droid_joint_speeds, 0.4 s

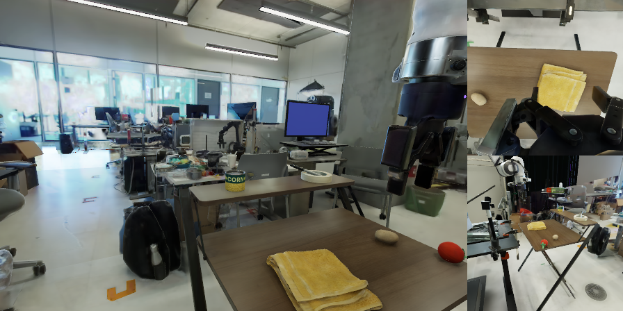R joints 3 0 12 -142 -3 146 13, 471 122 258, 5 0 -100, -7 100 0, 82. Camera 264 527 367, 90 -40 -18, -40 -92 4

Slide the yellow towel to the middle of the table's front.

[0.02, 0.71, -0.03, 0.51, -0.25, 0.12, 0.10, 0.53]
